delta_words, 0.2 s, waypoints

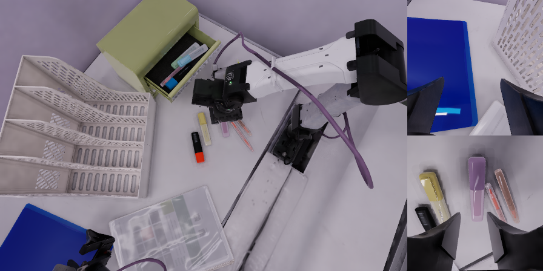R 58 683 235, -6 97 24, 98 1 18, 41. L -336 641 -142, -84 19 50, 49 -12 87, 87. Camera 736, -1 97 25, 100 1 0

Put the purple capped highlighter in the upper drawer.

R down 13 away 3 tipright 1 L tipaway 0
